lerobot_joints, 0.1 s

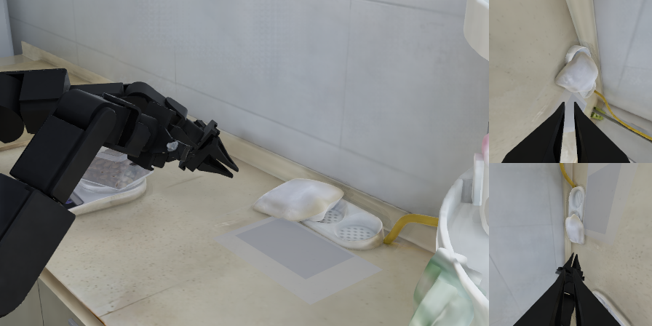R joints -10 3 9 -123 -112 -70 -26, 446 -151 199, 87 0 -49, -49 -1 -87, 12. L joints 43 2 -40 56 111 42 -6, 602 -59 87, 60 -48 -64, 51 -39 77, 14. Camera -137 -1043 621, 57 72 -39, 79 -62 0
{"right_j1.pos": -10.0, "right_j2.pos": 2.6, "right_j3.pos": 8.5, "right_j4.pos": -122.6, "right_j5.pos": -111.9, "right_j6.pos": -70.3, "right_j7.pos": -25.9, "right_grip.pos": 12, "left_j1.pos": 42.5, "left_j2.pos": 2.1, "left_j3.pos": -40.1, "left_j4.pos": 56.1, "left_j5.pos": 110.8, "left_j6.pos": 41.7, "left_j7.pos": -6.4, "left_grip.pos": 14}

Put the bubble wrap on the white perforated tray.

{"right_j1.pos": -10.0, "right_j2.pos": 2.6, "right_j3.pos": 8.5, "right_j4.pos": -122.6, "right_j5.pos": -111.9, "right_j6.pos": -70.3, "right_j7.pos": -25.9, "right_grip.pos": 14, "left_j1.pos": 42.1, "left_j2.pos": 1.6, "left_j3.pos": -39.8, "left_j4.pos": 56.3, "left_j5.pos": 111.0, "left_j6.pos": 41.6, "left_j7.pos": -6.4, "left_grip.pos": 14}
